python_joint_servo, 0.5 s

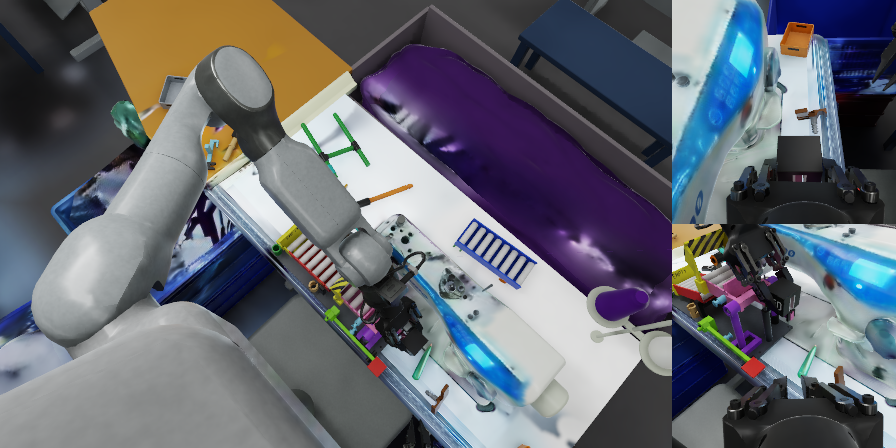R joints -14 -8 -98 132 37 15 20, 204 -196 124, 55 51 -66, 68 -74 0, 18. L joints -21 -60 94 -108 -64 21 2, 316 -85 114, 1 -62 -78, -100 -2 0, 44. Camera 137 -34 1086, 24 25 -94, 73 -69 0
right.servo_j([-0.244, -0.139, -1.715, 2.301, 0.644, 0.254, 0.343])
right.gripper.move(0.018)
left.servo_j([-0.371, -1.041, 1.642, -1.881, -1.117, 0.361, 0.035])
left.gripper.move(0.044)

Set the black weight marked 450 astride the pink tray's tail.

right.gripper.move(0.019)
left.servo_j([-0.362, -1.057, 1.677, -1.852, -1.114, 0.333, 0.030])
left.gripper.move(0.000)
